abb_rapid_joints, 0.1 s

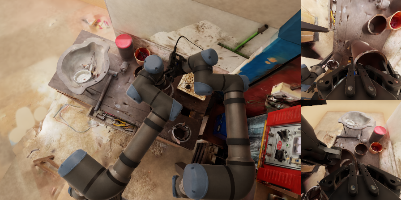R joints 78 -75 77 -96 -53 -81, 663 -148 366, 18 57 -80, 94 -34 -3, 10. L joints 46 -62 52 -84 -97 -115, 573 -114 358, -5 -13 -99, 94 -34 0, 9. Camera 291 -17 1248, 26 -4 -97, -15 -99 0
T_ROB_R: MoveAbsJ [78.4,-75.1,77.4,-96.5,-53.0,-80.6], vmax, fine, tool0;
T_ROB_R: g_MoveTo 9.9;
T_ROB_L: MoveAbsJ [45.9,-61.6,52.4,-83.6,-97.1,-115.3], vmax, fine, tool0;
T_ROB_L: g_MoveTo 9.3;

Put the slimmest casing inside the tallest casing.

T_ROB_R: MoveAbsJ [78.0,-75.0,76.9,-95.9,-52.7,-81.2], vmax, fine, tool0;
T_ROB_R: g_MoveTo 0.2;
T_ROB_L: MoveAbsJ [45.5,-61.0,51.4,-83.5,-97.1,-115.6], vmax, fine, tool0;
T_ROB_L: g_MoveTo 0.0;
